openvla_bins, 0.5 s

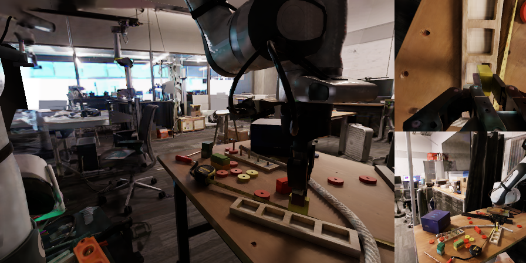R 184 116 353, 1 98 20, 57 -17 80, 15. Camera 255, -3 -98 -20

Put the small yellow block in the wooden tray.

129 132 127 128 126 128 0
